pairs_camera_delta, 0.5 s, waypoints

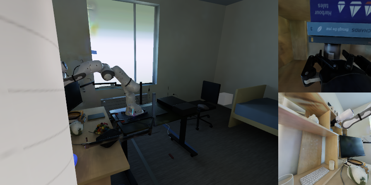R -927 -140 987, -93 25 -27, 34 31 -89, 88. Camera 784, 0 -96 -29

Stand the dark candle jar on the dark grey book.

position x=+82 y=-31 z=+23 rotation rx=-0.9 ry=+1.2 rz=-4.1 grip=+1
